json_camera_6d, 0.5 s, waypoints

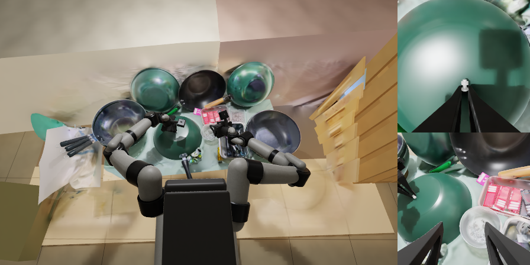R 90 -42 1263, -56 -31 77, 82 -35 45, 49. L -145 -10 1356, 34 50 79, -22 86 -45, 8. Camera 1313, 1 -46 -89
{"right": {"position": [0.090, -0.042, 1.263], "rotation": [-0.128, -0.882, -0.454, 0.818, -0.353, 0.454], "gripper": 0.049}, "left": {"position": [-0.145, -0.010, 1.356], "rotation": [0.911, 0.022, -0.411, -0.224, 0.864, -0.451], "gripper": 0.008}}

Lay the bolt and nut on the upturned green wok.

{"right": {"position": [0.090, -0.042, 1.263], "rotation": [-0.128, -0.882, -0.454, 0.818, -0.353, 0.454], "gripper": 0.050}, "left": {"position": [-0.146, -0.011, 1.357], "rotation": [0.909, 0.025, -0.415, -0.229, 0.863, -0.450], "gripper": 0.000}}
